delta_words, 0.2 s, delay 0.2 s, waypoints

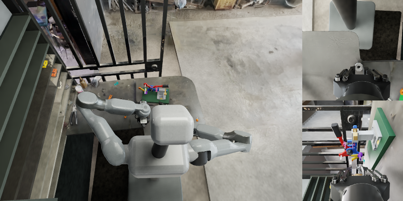R 69 1184 640, -71 0 70, 1 100 0, 32. L -60 1253 481, -1 100 0, -100 -1 -9, 24. Camera 1283, 0 87 49, 100 0 0

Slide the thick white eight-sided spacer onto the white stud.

R left 1 tipaway 0 open 1 L up 12 away 2 tipaway 1 close 24
